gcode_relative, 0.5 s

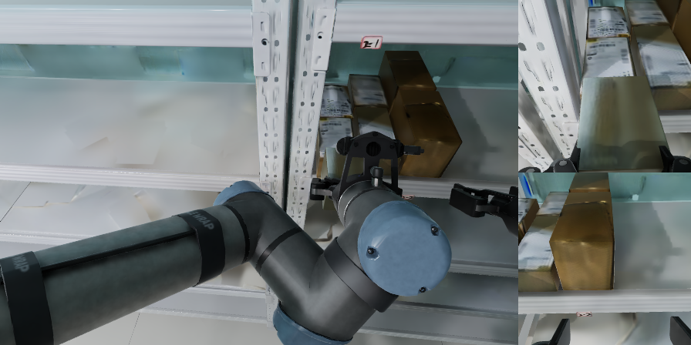R 448 -368 104, 82 1 -57, 2 -100 0, 87. L 461 -143 81, 78 1 -63, 1 -100 0, 63. Camera 76 -43 530, 66 10 -75, 13 -99 -3

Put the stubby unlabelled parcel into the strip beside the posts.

T1 G91 G1 X0.0 Y0.0 Z0.0 A0.0 B0.0 C0.0 S87.6
T2 G91 G1 X23.6 Y0.3 Z-6.1 A0.0 B0.0 C0.0 S23.3
